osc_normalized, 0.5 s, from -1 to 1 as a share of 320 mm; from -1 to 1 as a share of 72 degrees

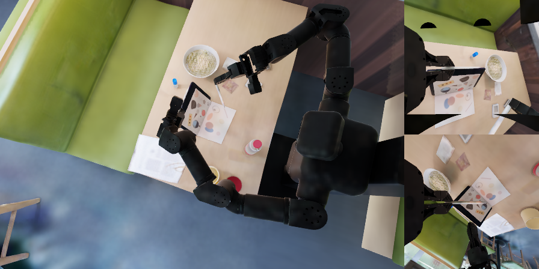R 464 -233 260, 55 15 -82, 58 63 51, 5. L 607 -65 171, 12 -55 -83, -98 4 -17, 9. Camera 382 257 1290, 7 -21 -98, -95 -31 0

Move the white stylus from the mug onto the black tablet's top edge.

[0.000, 0.000, 0.000, 0.000, 0.000, 0.000, 1.00, -0.002, 0.005, 0.043, 0.001, -0.002, 0.000, 0.64]
